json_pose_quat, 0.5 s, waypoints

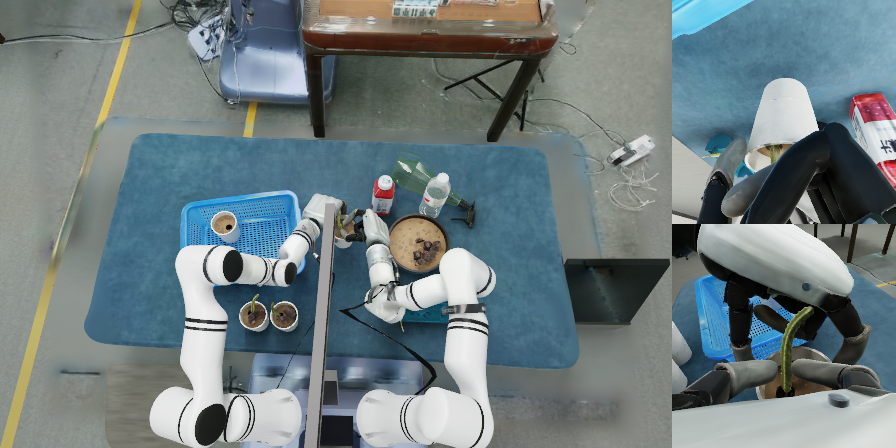R 468 -27 180, 21 86 -46, 95 -29 -10, 12, tips -4 102 110, -18 110 144, -21 81 87, -36 80 73, -52 81 66. L 480 -12 154, -13 -48 -87, 96 -26 0, 70, tips 5 79 136, 16 140 148, 23 71 93, 31 80 72, 46 87 62. Camera 16 -29 1314, 38 2 -93, 1 -100 -2
{"right": {"position": [0.468, -0.027, 0.180], "rotation": [0.345, -0.701, -0.487, -0.390], "gripper": 0.012, "thumb": [-0.004, 0.102, 0.110], "index": [-0.018, 0.110, 0.144], "middle": [-0.021, 0.081, 0.087], "ring": [-0.036, 0.080, 0.073], "little": [-0.052, 0.081, 0.066]}, "left": {"position": [0.480, -0.012, 0.154], "rotation": [0.154, 0.768, 0.587, -0.206], "gripper": 0.070, "thumb": [0.005, 0.079, 0.136], "index": [0.016, 0.140, 0.148], "middle": [0.023, 0.071, 0.093], "ring": [0.031, 0.080, 0.072], "little": [0.046, 0.087, 0.062]}}

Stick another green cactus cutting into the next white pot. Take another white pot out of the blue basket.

{"right": {"position": [0.461, -0.112, 0.174], "rotation": [0.271, -0.742, -0.524, -0.320], "gripper": 0.027, "thumb": [-0.004, 0.101, 0.112], "index": [-0.019, 0.113, 0.145]}, "left": {"gripper": 0.045}}
